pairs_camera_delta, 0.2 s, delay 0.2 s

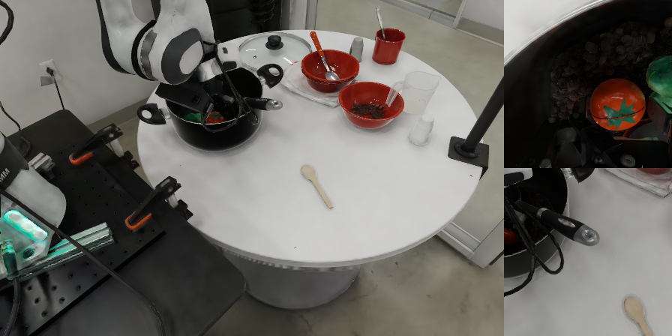R -90 -125 893, 12 56 82, -85 -38 38, 70. Camera 617, -4 -66 -75

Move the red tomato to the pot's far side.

position x=+0 y=-1 z=+0 rotation rx=+0.0 ry=+0.8 rz=+0.3 grip=-40
